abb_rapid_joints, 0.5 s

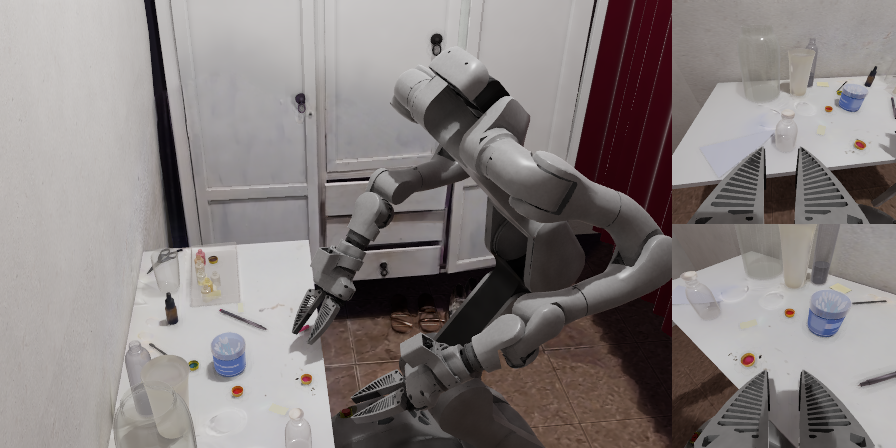R joints -99 -14 -14 -153 -3 -57 3, 330 -91 63, 65 26 -72, 36 -93 -1, 41. L joints 114 13 -25 -149 -12 28 -29, 339 230 138, 76 -35 -55, -42 -91 0, 41. Base. Camera 808 1173 1299, -33 -75 -56, -91 40 0
T_ROB_R: MoveAbsJ [-99.3,-14.1,-14.0,-152.6,-3.3,-57.4,3.0], vmax, fine, tool0;
T_ROB_R: g_MoveTo 41.2;
T_ROB_L: MoveAbsJ [114.1,12.9,-24.7,-149.3,-12.0,28.1,-29.3], vmax, fine, tool0;
T_ROB_L: g_MoveTo 41.1;
Set_base [0.0,0.0,0.0];

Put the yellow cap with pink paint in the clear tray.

T_ROB_R: MoveAbsJ [-95.1,-14.7,-26.7,-150.9,-7.5,-60.0,-2.1], vmax, fine, tool0;
T_ROB_R: g_MoveTo 42.7;
T_ROB_L: g_MoveTo 42.5;
Set_base [-0.2,-0.1,0.0];
